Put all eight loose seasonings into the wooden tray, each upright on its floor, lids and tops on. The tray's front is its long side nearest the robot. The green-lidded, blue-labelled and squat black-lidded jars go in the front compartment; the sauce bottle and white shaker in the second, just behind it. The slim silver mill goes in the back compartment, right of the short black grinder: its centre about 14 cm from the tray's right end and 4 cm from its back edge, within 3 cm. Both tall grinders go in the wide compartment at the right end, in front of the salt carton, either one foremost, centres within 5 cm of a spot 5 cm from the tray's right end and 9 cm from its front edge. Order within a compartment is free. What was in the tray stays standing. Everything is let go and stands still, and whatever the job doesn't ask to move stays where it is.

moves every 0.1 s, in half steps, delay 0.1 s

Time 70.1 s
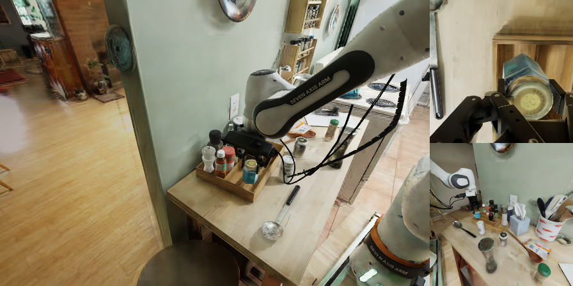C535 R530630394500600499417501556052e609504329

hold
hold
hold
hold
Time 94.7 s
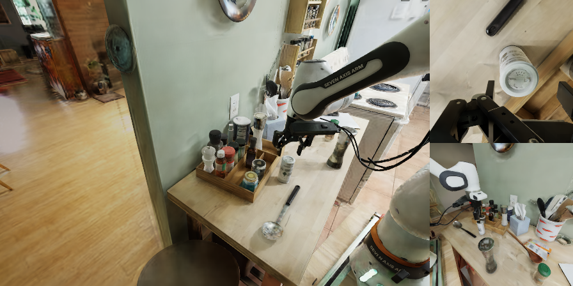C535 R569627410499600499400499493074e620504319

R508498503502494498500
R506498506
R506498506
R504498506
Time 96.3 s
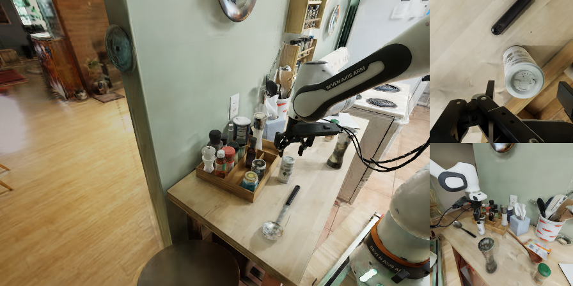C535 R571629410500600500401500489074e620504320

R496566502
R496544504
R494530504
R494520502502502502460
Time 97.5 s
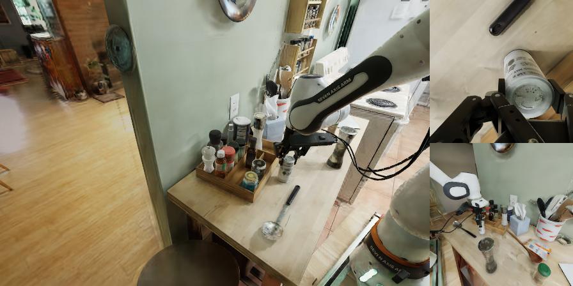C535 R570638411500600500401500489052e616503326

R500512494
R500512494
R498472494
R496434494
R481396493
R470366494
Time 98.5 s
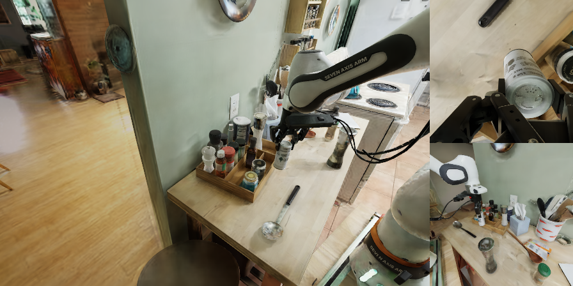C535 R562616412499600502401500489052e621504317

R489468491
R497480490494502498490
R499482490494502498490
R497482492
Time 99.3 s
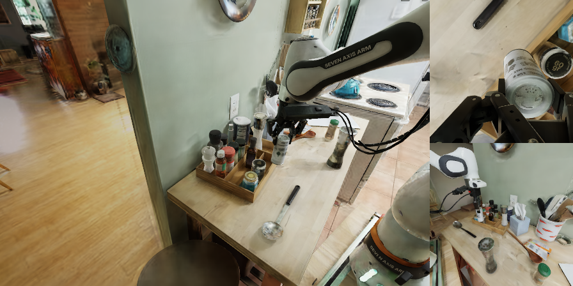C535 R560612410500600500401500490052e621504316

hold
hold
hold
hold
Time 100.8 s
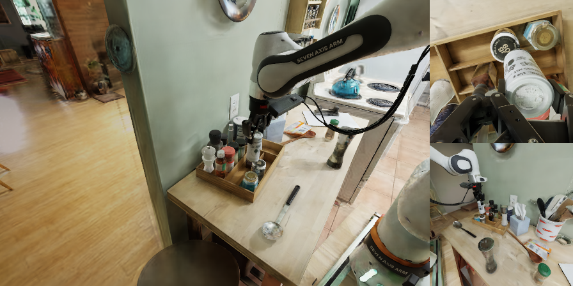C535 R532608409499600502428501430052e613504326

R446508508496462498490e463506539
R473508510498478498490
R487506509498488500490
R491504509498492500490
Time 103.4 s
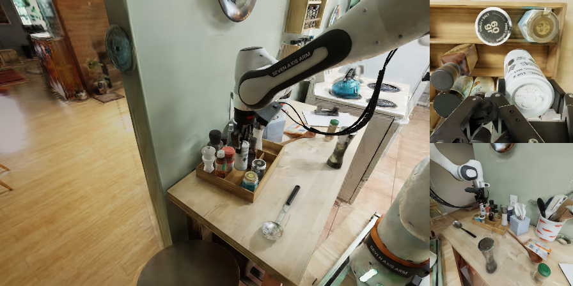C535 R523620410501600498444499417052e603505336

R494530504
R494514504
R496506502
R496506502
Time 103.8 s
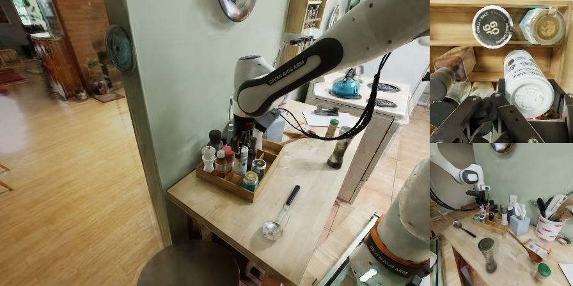C535 R523625410501600498444499417052e601506338

R498506500
R500520500
R500530500
R500538500
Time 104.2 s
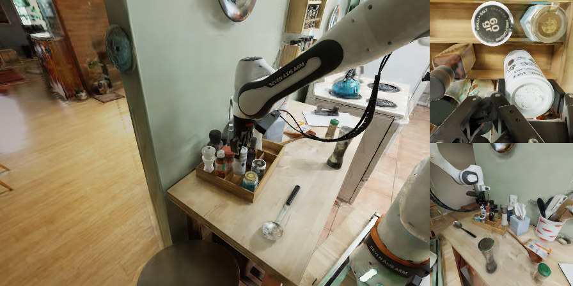C535 R523626410499600500444499417052e601506338

R500540500
R498538502
R498532502
R498526502
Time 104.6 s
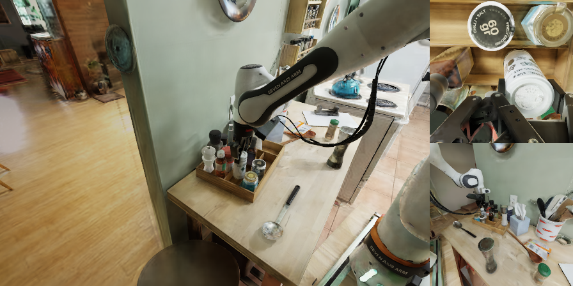C535 R523631410499600500444499417052e600506340

R498520502
R498518502
R500518502
R500518502
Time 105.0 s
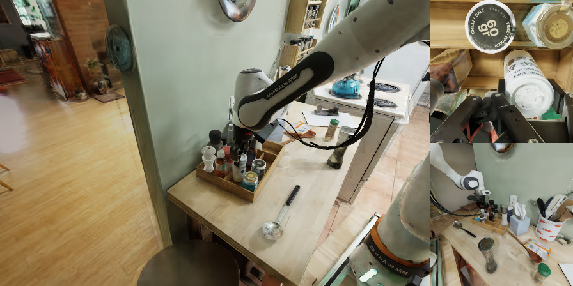C535 R523634410499600499444499417051e598507341

R500514502
R500510502
R500506502
R500506502
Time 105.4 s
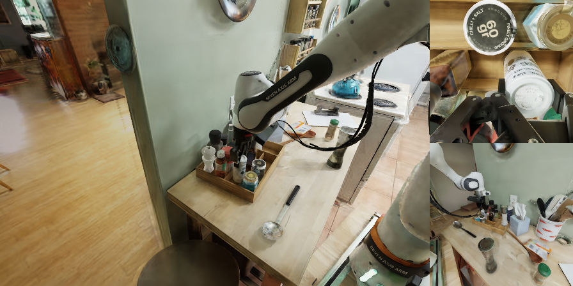C535 R523636410499600499444499417051e598507342

R500506502
R500506502
R500506502
R500504502
R500504502
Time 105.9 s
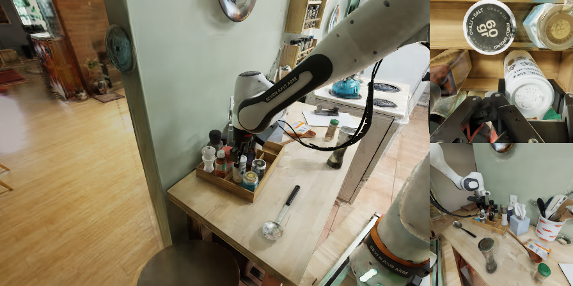C535 R523636410500600500444500417051e598507342

R500504504
R502504504
R502504504
R502504504
R500504502500500498514
R502504502500500498512
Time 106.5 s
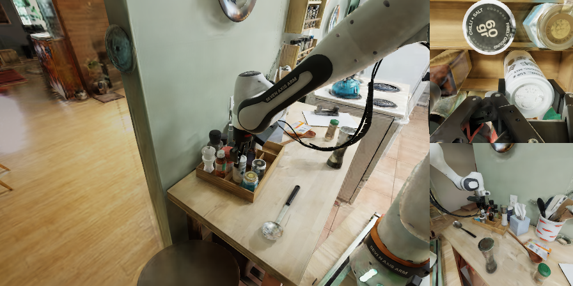C535 R523636410500600500444500417051e598507342

R502504502500500498512
R500502502500500500506
R496492502
R496484500
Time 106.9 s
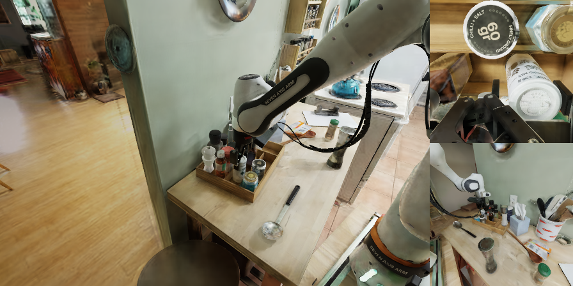C535 R523638410501600500444500417063e597508343

R496484498
R500488496
R502490494
R504492494
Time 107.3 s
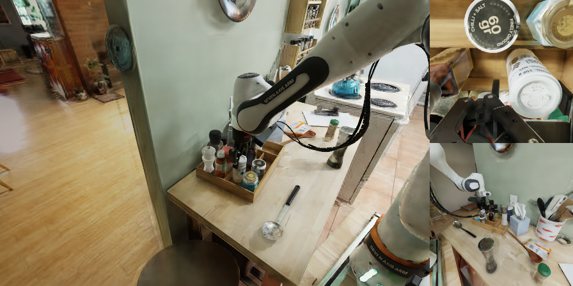C535 R522637411500600501444500417063e597508343

R506494494
R505498492
R507500491
R506456494
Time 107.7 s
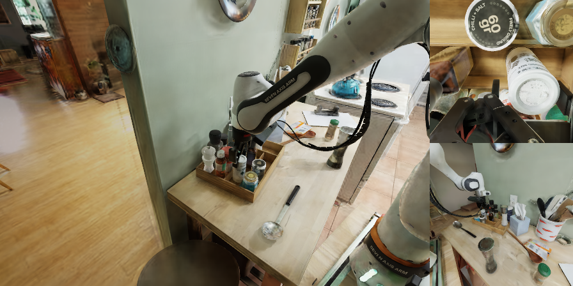C535 R522636411500600501444501417063e598507342

R506410496
R510368503
R515344509
R530344520
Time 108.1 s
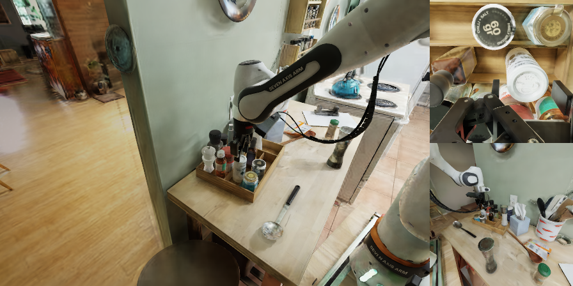C535 R524625410501600501444501417063e602506337

R544354529
R559368540
R568378547496496502500
R547420539496494502500
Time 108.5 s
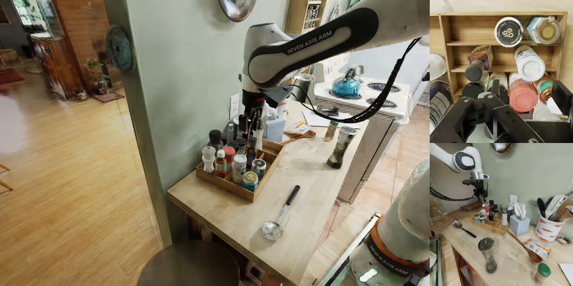C535 R531602413501600502442502418063e610504329

R522458525496494504500
R501490514496494502500
R490504507496494502500
R489506509496494502500
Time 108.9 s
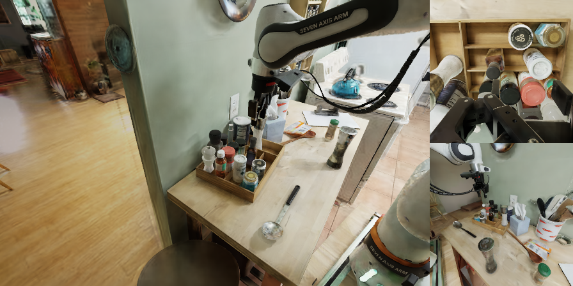C535 R537593416501600501442502418063e614504326

R489506509496494502500
R489506509
R491504509
R493502509
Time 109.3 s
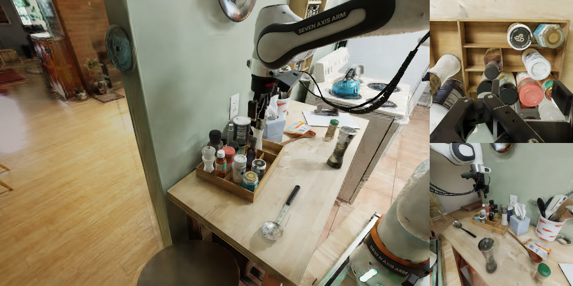C535 R536594416501600500444501417063e613504327

R496498506
R498498502
hold
hold
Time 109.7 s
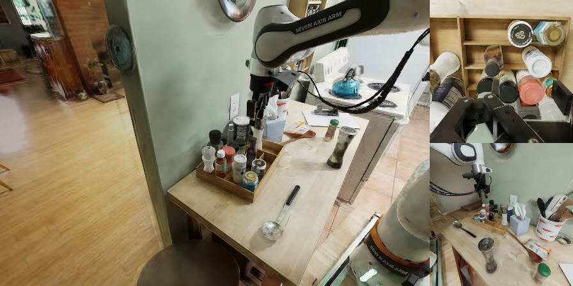C535 R535594418500600500445500417063e612504328

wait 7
R514502521500506500500e496500506
R552514586498522502500e482504535
R619532678494546506500e468510581
R706556768495570508500e457522633
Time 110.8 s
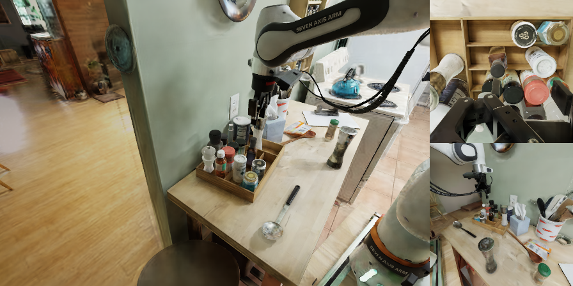C535 R540594422500600499440499420063e612504330

R669554725496554506500e460520619
R736576748498562502500e469536651
R652558668500542500500e474530612
R742572689502556498500e496548641
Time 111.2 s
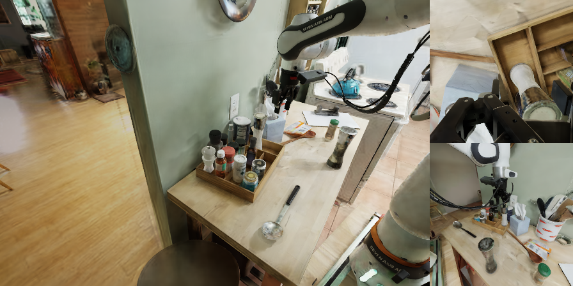C535 R573602455496600497418495443063e610506345

R676554636502540498500e502538606
R773572647502554496500e525554627
R694556604502538498500e521544595
R762568599504546494500e540556607
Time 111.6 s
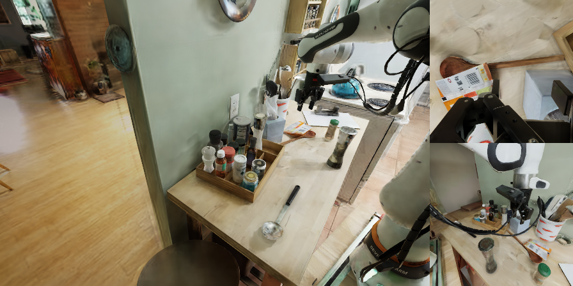C535 R613611476496600498405496470063e612512361

R774570579503546492500e549562603
R707556559504534494500e538550578
R655546543504524494500e533542562
R571528535504510496500e515528539
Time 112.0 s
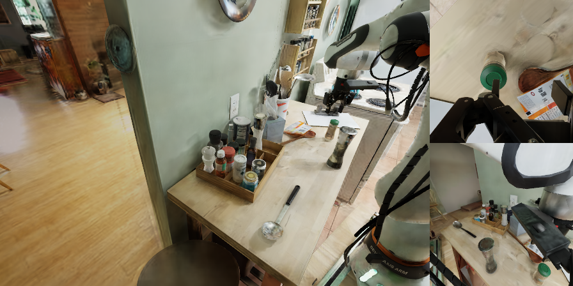C535 R646618482498600498401498488063e617517371

R524516530504504498500
R504508526
R501506520
R503508516
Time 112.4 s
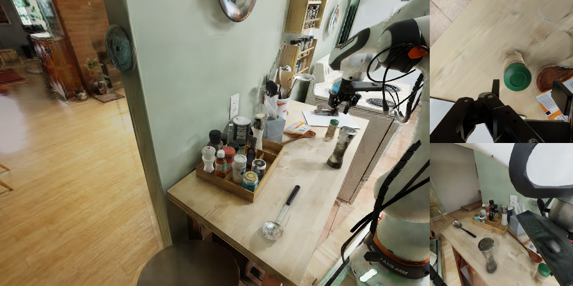C535 R652620484499600499400499491063e618520375

R503510514
R503510514
R503508510
R503504508
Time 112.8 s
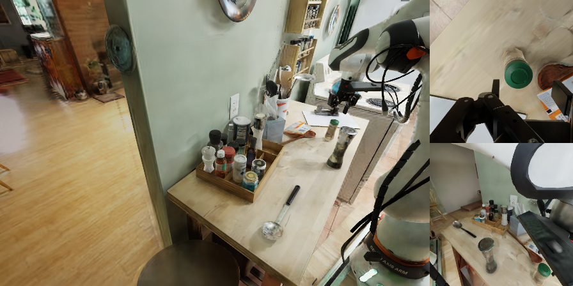C535 R652620486500600499400499491063e618520375

hold
hold
hold
hold
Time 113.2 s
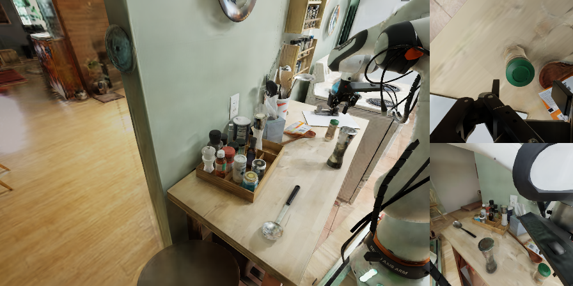C535 R652621487500600500400500491063e618521376

hold
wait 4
R500526498
R502554498
R502580498
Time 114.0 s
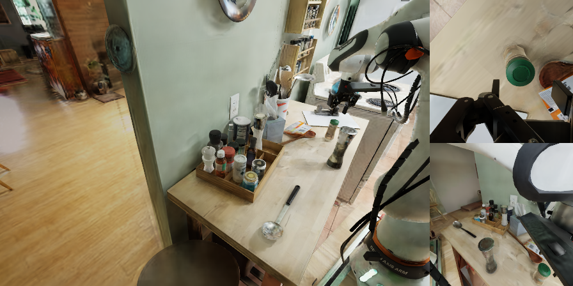C535 R652622487500600500400500492063e619521377

R502598496
R502582496
R502560496
R502534496
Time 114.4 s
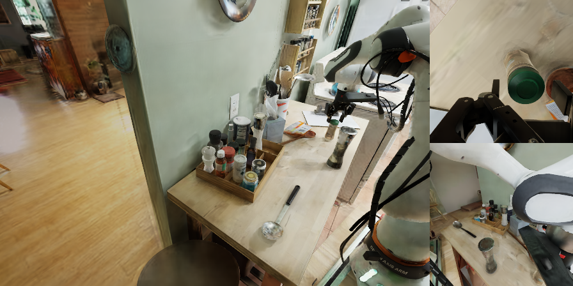C535 R652634487500600499400500493063e619524380

R502516496
R500506496502496500460
R500504494502496500460
R500504494500496500460
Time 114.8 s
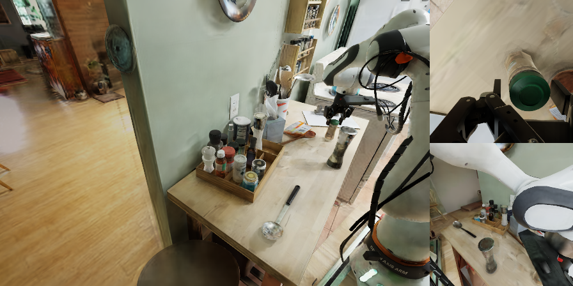C535 R652637487500600500400500493055e619525381

R499504492500496500460
R499504492500496500460
R499504492500496500460
R499504492500498500460
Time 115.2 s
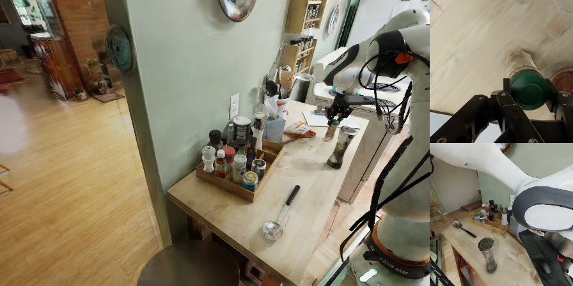C535 R652637487500600500400500492041e619525381

R499504492
R499504492
R499504492
R500504494
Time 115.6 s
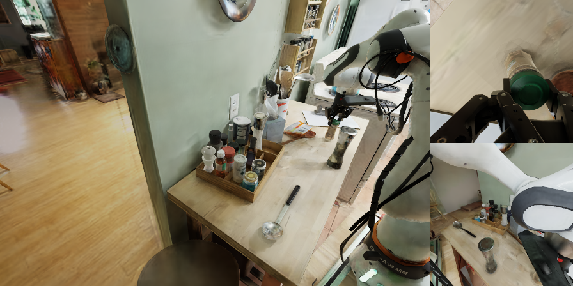C535 R652637487500600501400500491041e619525381

R499462492
R499420492
R499380482
R500346476
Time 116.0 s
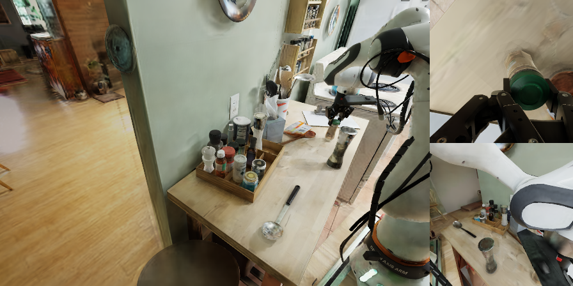C535 R652633486499600500400499491041e619523378

R501332462
R500332450
R499344436
R498356422498504496490
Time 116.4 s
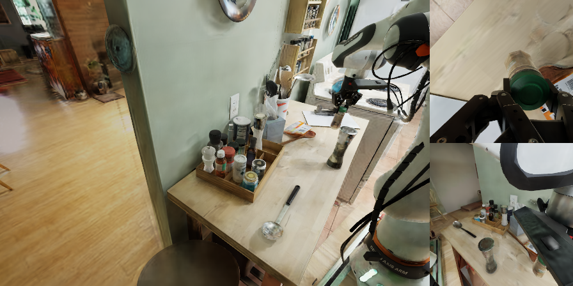C535 R652614481498600501401498490041e619516370

R500398438498506496490
R501434460498506496490
R503464480498506494490
R505480492498508494490
